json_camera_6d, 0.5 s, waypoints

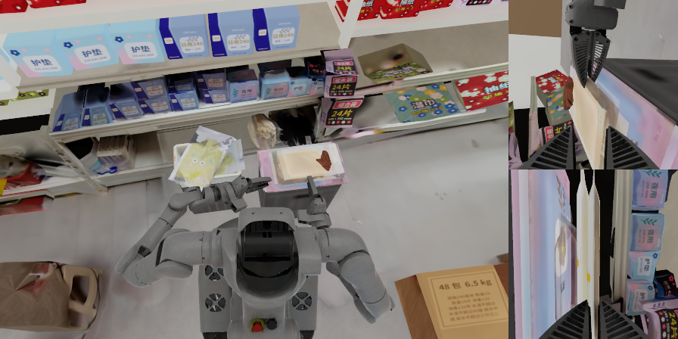R 258 46 1453, -15 -87 46, 1 -47 -88, 7. L 56 55 1374, 85 -18 49, -31 56 76, 32. Camera 1818, 1 -47 -88
{"right": {"position": [0.258, 0.046, 1.453], "rotation": [-0.989, 0.129, -0.077, 0.008, -0.467, -0.884], "gripper": 0.007}, "left": {"position": [0.056, 0.055, 1.374], "rotation": [0.415, 0.805, -0.423, -0.314, 0.564, 0.764], "gripper": 0.032}}

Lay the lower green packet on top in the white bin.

{"right": {"position": [0.258, -0.001, 1.364], "rotation": [-0.989, 0.129, -0.077, 0.008, -0.466, -0.885], "gripper": 0.000}, "left": {"position": [0.081, 0.074, 1.449], "rotation": [0.421, 0.804, -0.419, -0.205, 0.535, 0.820], "gripper": 0.033}}
